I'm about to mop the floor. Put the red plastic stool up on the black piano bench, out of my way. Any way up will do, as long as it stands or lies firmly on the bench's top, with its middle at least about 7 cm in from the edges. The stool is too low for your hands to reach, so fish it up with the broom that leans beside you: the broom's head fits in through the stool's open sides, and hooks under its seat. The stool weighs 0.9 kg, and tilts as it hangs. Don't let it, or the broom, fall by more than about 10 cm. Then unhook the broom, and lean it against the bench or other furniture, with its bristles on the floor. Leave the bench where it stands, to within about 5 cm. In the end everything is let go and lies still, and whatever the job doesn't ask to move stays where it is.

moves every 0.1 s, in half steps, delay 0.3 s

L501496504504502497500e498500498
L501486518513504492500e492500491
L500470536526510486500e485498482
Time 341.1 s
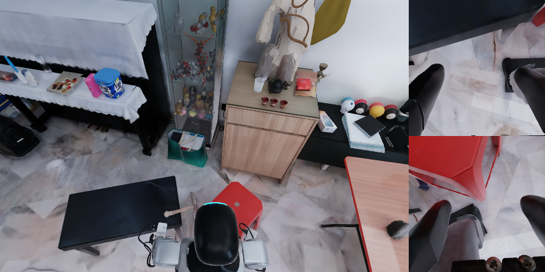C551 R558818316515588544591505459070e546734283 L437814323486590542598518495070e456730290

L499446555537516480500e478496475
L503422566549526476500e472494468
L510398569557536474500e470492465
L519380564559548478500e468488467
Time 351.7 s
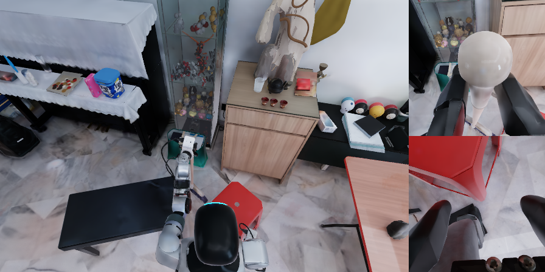C551 R558818316515588544591505459070e546734283 L486708409522539590597505475020e476702324

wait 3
R497492509504496499500 L504502499
R497484517506492497500 L506504499500496498490
R493476530510488496500 L508504501
R493480530508490497500 L504504501
R490480526506490499500 L504502501500494500490
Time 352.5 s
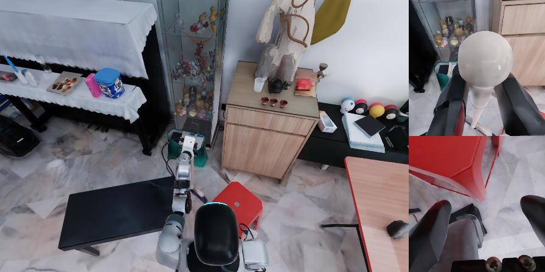C551 R558818315515588545591505459070e546734281 L487709409521539590597505475020e476702324

R490480526506488499500 L506502499500494500490
R489476528508488497500 L508502499500494500490
R489474530510486496500 L506504499500494500490
R490474528510488496500 L504504501502492500490
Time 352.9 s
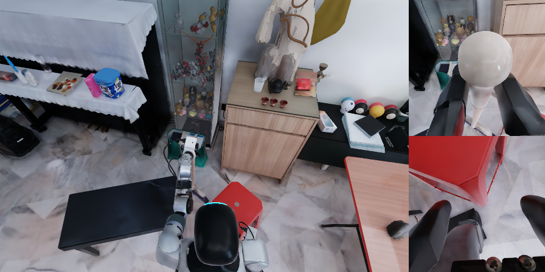C551 R558815319514586549593504465070e545734276 L488709409519539590597504478020e478702324

R491474530510486496500 L506502501502492500490
R493474530510488496500 L508502501
R492474528510488496500 L508502499500494502490
R492474528510488496500 L508504499500494502490
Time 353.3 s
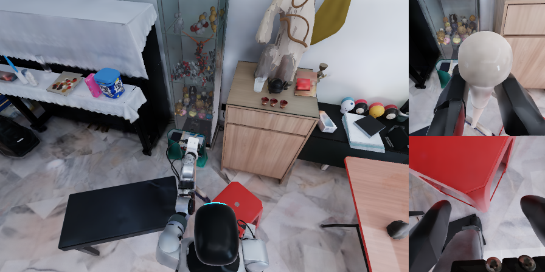C551 R557811324513583554596504471070e544734274 L490710409516539591598504481020e480703323

R492472528510486496500 L510504498500494500490
R493472530508488497500 L510506498500494500490
R493472530508488499500 L510504498
R494478523508490499500 L506502501500496502490
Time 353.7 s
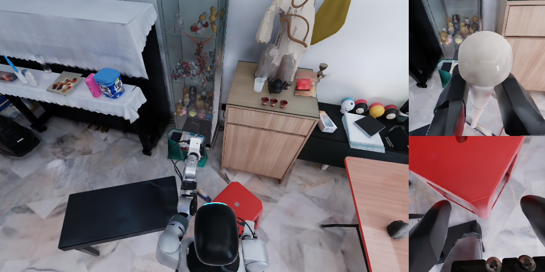C551 R556807328511580559597503478070e544734272 L492711409513539591599504484020e482703323

R493478521508490499500 L506500499500496500490
R492476524508490497500 L510502498500496500490
R492472528510488496500 L514504498500496500490
R492472528510488496500 L514502498
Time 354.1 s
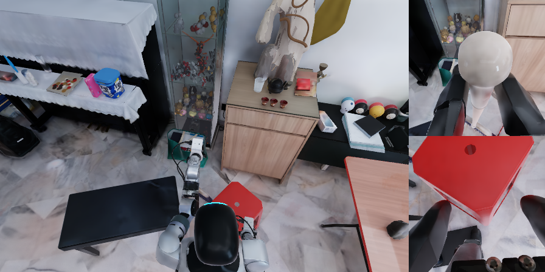C551 R555803332508578563599503484070e545734272 L493711408510539592599504487020e484703322

R492472528510490498500 L510502498502496500490
R490472528508490499500 L512502498502496500490
R492472528508490499500 L512502498500496500490
R492472528510488496500 L512504496
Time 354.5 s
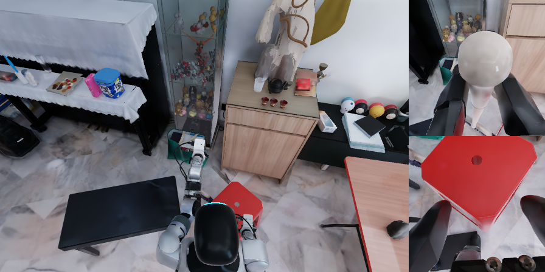C551 R554799336505575566599502490070e546734272 L496712408508539592599504490020e485702322

R491470530510490498500 L512506496500496500490
R491470532510490498500 L513504496
R491468532510490498500 L513504496500498498490
R491468532510490498500 L512502496
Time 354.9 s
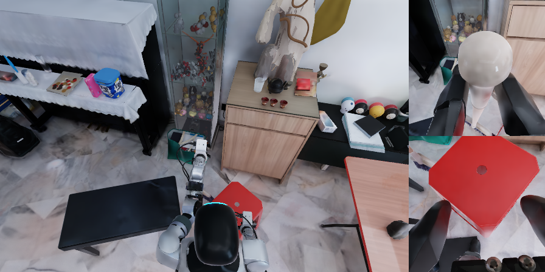C551 R553795339502572569600501495070e546734272 L498712407506539592600504492020e487702321

R491468532510490498500 L513504496
R491468532510490498500 L515504495500498498490
R492474526508492499500 L512502498
R490472526508492499500 L512502496
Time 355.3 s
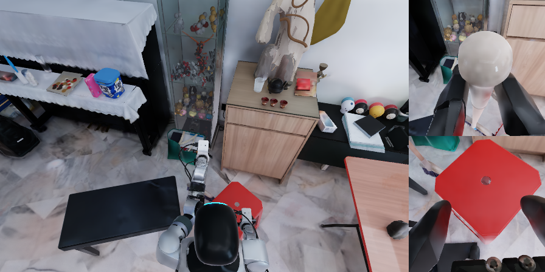C551 R551791344499569572600501500070e547734273 L499712407505539592600503493020e488702321

R490470526510492498500 L513502496
R489468530510492498500 L513502494
R489468530510492498500 L512500496500498500490
R489466530510490498500 L512500496
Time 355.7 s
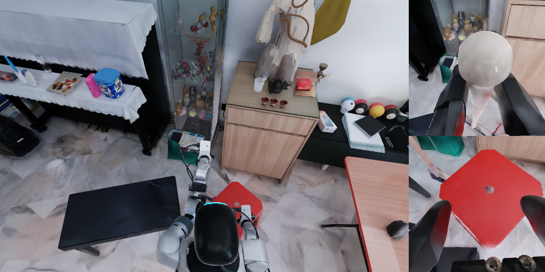C551 R550788347496566575600500505070e548734274 L502713406504539592600502494020e489702320

R489466530510490498500 L513502494
R489466530510490498500 L515504493500500498490
R490472526508494499500 L511504494
R490472524508494499500 L507502495
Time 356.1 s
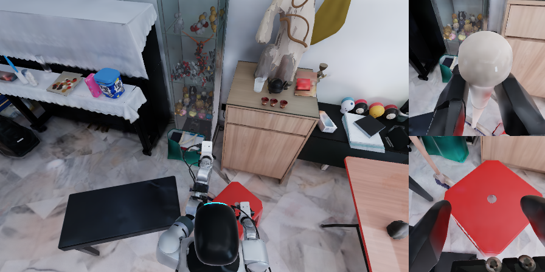C551 R549784351493563577600499509070e549734275 L504713405503539592600502496020e491702320

R488470526510494500500 L509500494500498498490
R485466529512492500500 L511502494
R485464529512492500500 L511504494
R485462531512492498500 L515504493
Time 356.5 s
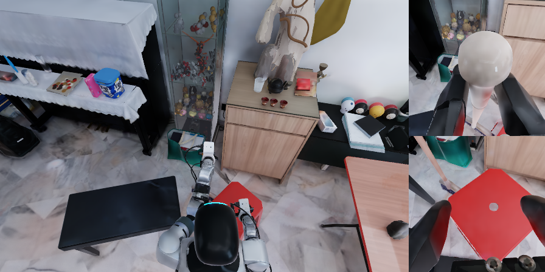C551 R547780355491561579599498513070e549734277 L506713404504539592600501496020e492702319

R485464531510492498500 L515502491
R485466529510492498500 L515502491498500500490
R488470522508492501500 L511502494
R488470522510492500500 L509504494
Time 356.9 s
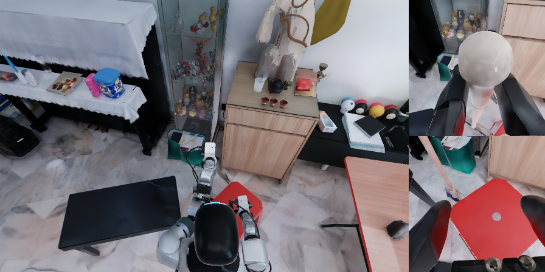C551 R545776359487557581599498517070e549734278 L507713403503539592600500497020e493702318

R486468525510492500500 L511506492
R483464529510494500500 L515506491498502498490
R483462529512494500500 L515504491
R482464527510492500500 L511504492
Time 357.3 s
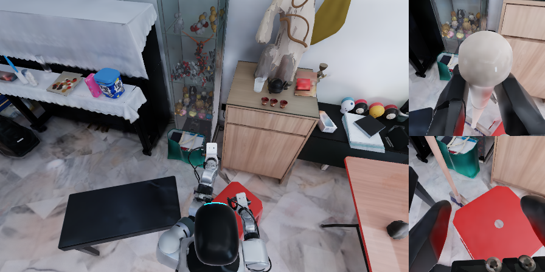C551 R542773362484555582598497521070e550734280 L509713403502540592600500498020e494701318

R480464528510492500500 L511504490
R480462528510492500500 L511504490
R486468523510494500500 L509506492498500498490
R486468523510494500500 L507508493
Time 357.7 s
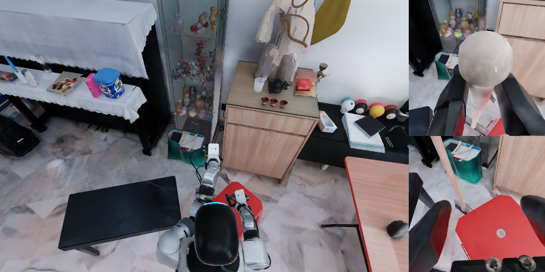C551 R540769365481551584597496525070e550734283 L511713401503540592600499497020e495701317

R484466525510494500500 L509510492
R480464528512494502500 L512508490
R480466526511494502500 L512508490
R480466526511492502500 L511506490
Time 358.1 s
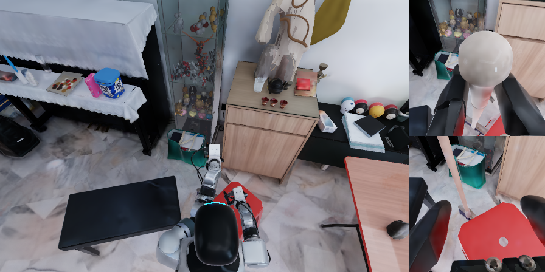C551 R537765369477548585596496528070e550733285 L512713400503540592600498498020e496701316

R478464526511492502500 L509508490498502500490
R478464524511492502500 L509508490
R483468521510494500500 L509508492
R481468521510494500500 L509508492498502500490
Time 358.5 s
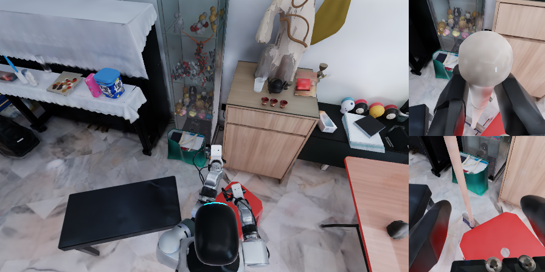C551 R534761372474545586595495531070e550733288 L515713399503540592600497498020e497702315

R481468521511496502500 L509506492
R482466523511496502500 L507506493
R481468521509494503500 L507508493
R483470521509494503500 L507508493
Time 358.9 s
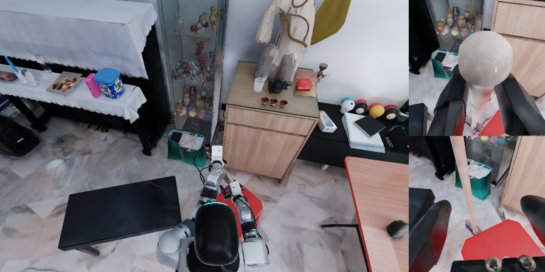C551 R532758375471542586594494534070e549732290 L516713398504540591600496497020e498702315

R483472517509496503500 L507508493
R485472517508496501500 L507508493496502501490
R485470517508496501500 L505508495
R487472516509496503500 L505508495
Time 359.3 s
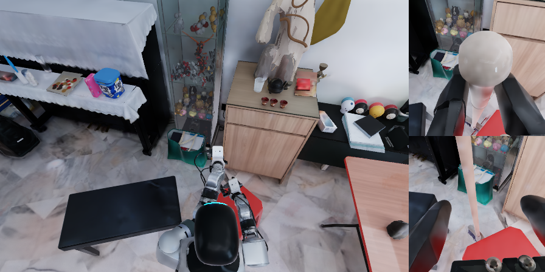C551 R529755377469539587593494536070e549732292 L516713398504540591600496497020e498702314

R490476514507498503500 L507506495
R488476514507496503500 L509504494
R490476514506498501500 L507504495
R490476512506498501500 L505502495
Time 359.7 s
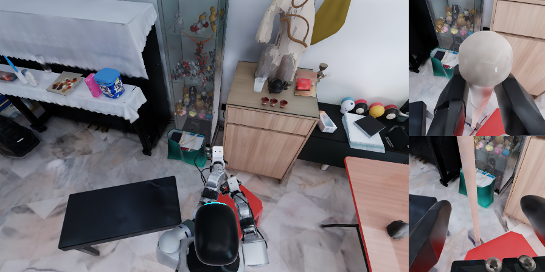C551 R528753379467537587593494537070e548732294 L516713397504541591600496497020e498702314

R490476512507498503500 L505502495
R488476512509496503500 L506504497
R488474512509496503500 L506506497
R488474512507498503500 L505506495
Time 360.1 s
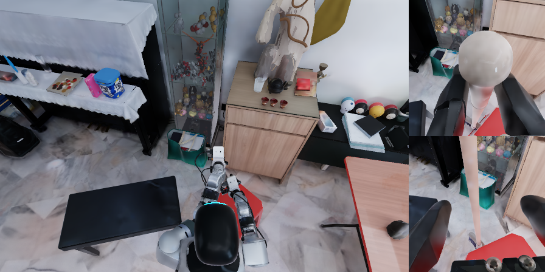C551 R527753380467537587592494538070e548731295 L517713397504542591600495497020e499702314

R488474514507498503500 L503504495
R488474514507498503500 L504502497
R488474514507496503500 L504502497
R488474512509496503500 L504502497
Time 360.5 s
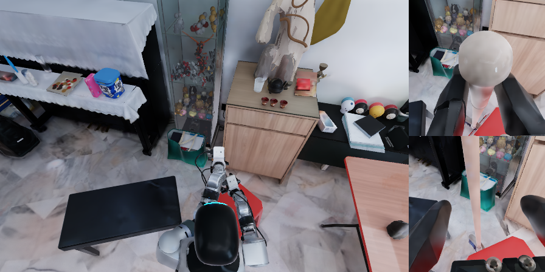C551 R526751381466535587592494539070e548731296 L518713396505542591600496497020e499702314

R488474512509496503500 L504502497
R489476510507498503500 L504502497
R491478510506498501500
R493480507
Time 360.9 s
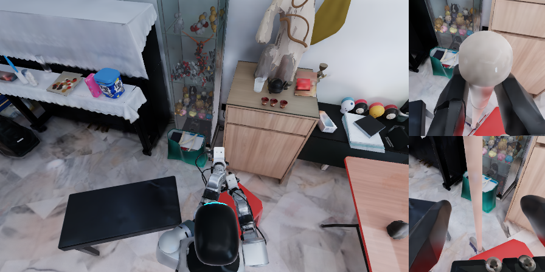C551 R525750382465534587592493540070e548731297 L518713396505542591600496497020e499702313

R493480507
R493480509
R493480509
R495484507
R498490502
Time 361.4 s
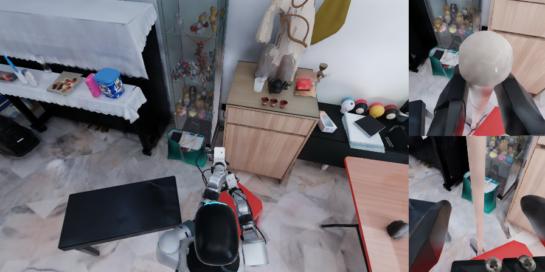C551 R524750382464534587591493540070e548731297 L518713396505542591600496497020e499702313

R498492502
R500494502
hold
hold
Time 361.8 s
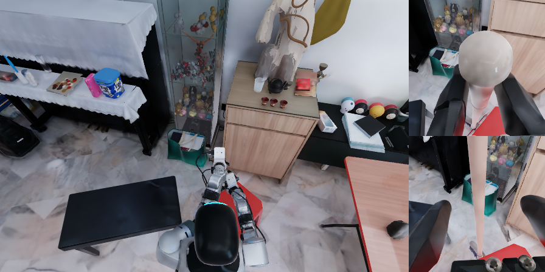C551 R524748383464532587591493541070e547730298 L518714396505542591600496497020e499702313

hold
R496500511
R489500520
R486504525
R488510522496502501500
R493510519
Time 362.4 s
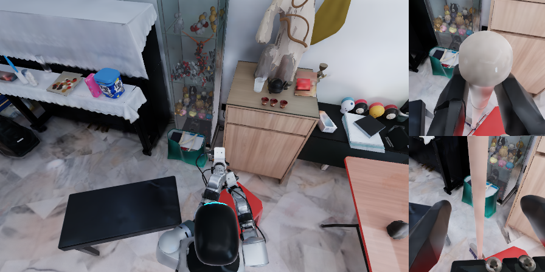C551 R523747384463531588591493541070e547730299 L518714396505542591600496497020e499702313

R493508517498502500488
R495506517498500500488
R492506515498500500493
R492506513
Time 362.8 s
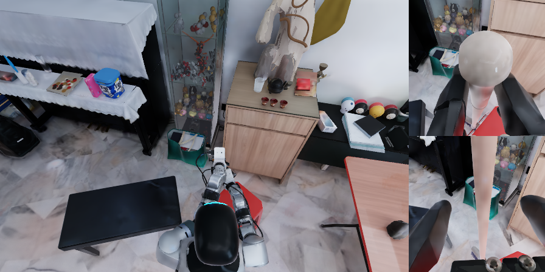C551 R520747388463531587591494541067e545728303 L518714396505542591600496497020e499702313

R492506513
R494506513
R496506511
R495506509
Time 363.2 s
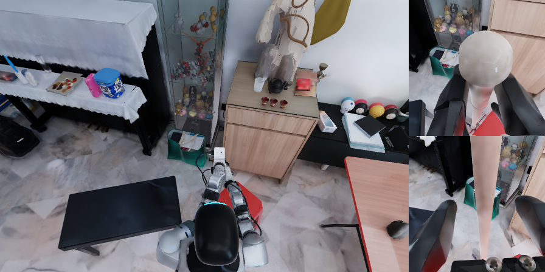C551 R519747391462531587591494541058e544726306 L518714396505542591600496497020e499702313

R495504509
R495502509
R497502509
R495502509500500500487
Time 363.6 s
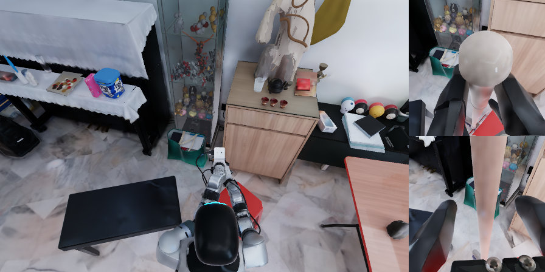C551 R518747393462532587591495541058e543725308 L518714396505542591600496497020e499702313

R495502509500500500487
R495504509500500500493
R495502509
R495502509
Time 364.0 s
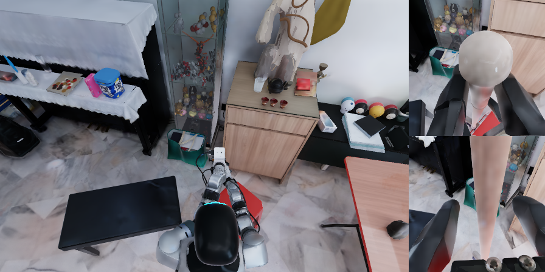C551 R517747395462531587591495541050e542723310 L518714396505542591600496497020e499702313

R495502509
R495502509
R497504505
R498502502500502500460
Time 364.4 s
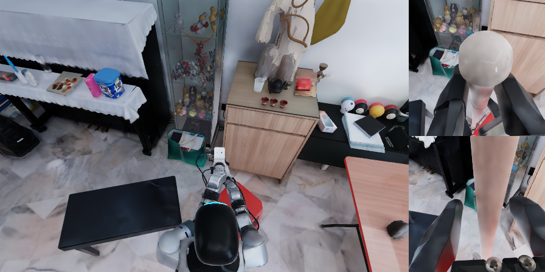C551 R516747396462531587591495541046e541722312 L518714396505542591600496497020e499702313

R500502500500502500460
R500500500500500498469
R498500500500498498483
R498500500500498498483
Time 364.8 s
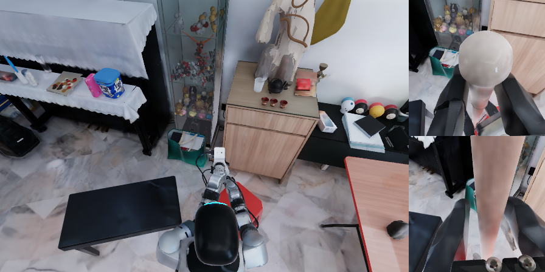C551 R516748397463531587591495541025e541721313 L518714396505542591600496497020e499702313

R500500500500500498483
hold
hold
hold
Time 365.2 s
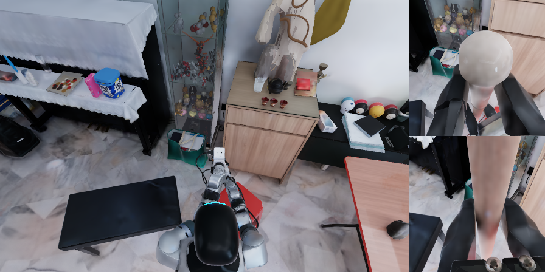C551 R516748397463531588591495540019e540721313 L518714396505542591600496497020e499702313

hold
L500500500500500498539
L500502500500500500539
L500504500498500500531
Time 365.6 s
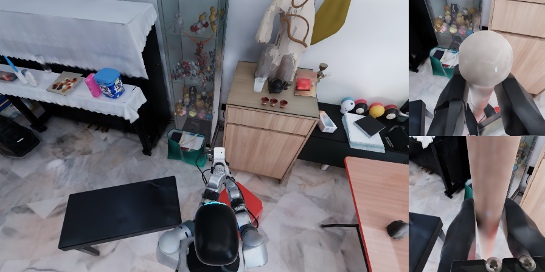C551 R516748397463532588592495540018e540721313 L518713396505542591600496497020e499702313

R498492502 L500506498498502500511
R498492502 L502508498
R498492502 L500508498
R498494502 L500506498
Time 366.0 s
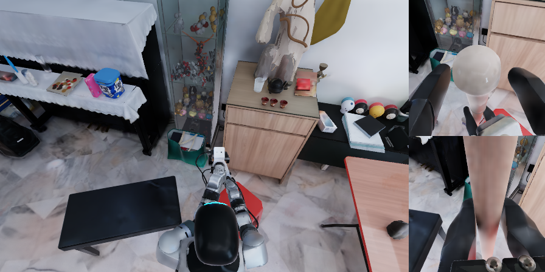C551 R516749397464534587591494540018e540721313 L518712396505540591600495497057e499702313

L498506498
L498506500
hold
hold
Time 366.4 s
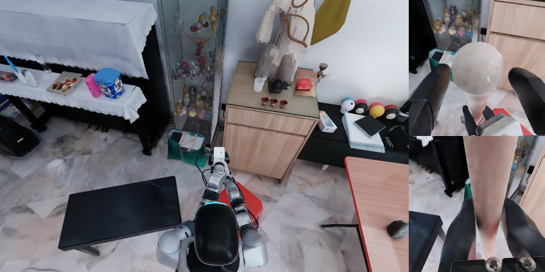C551 R516748397463532587591495540018e540721313 L518713396505541591600495496058e499702313

hold
hold
R500498502 L501488494500500500511
R502498502 L502478488500500500511
R502498502 L497468484500498500506
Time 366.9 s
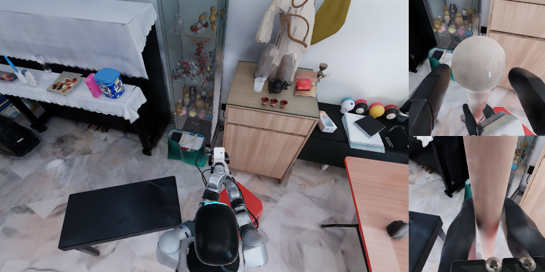C551 R516748397463532587591495540018e540721313 L518713396506541591600495496058e499703313

R504498501 L497464484
R505496503 L498464486500500502500
R505496503 L497464484
R505498503500498500490 L499466484
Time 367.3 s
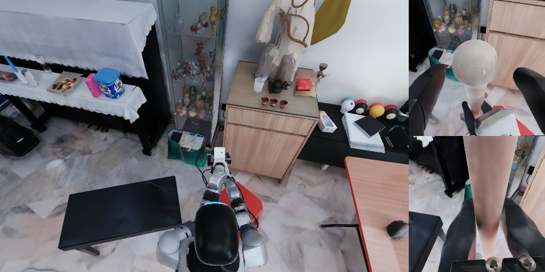C551 R516748397463532587591495540018e540721313 L519711394506542591600495496068e500702312

R504500501 L500474488
R507498503 L498476488
R509494505498498500490 L498474486502500502500
R511492506 L497466484
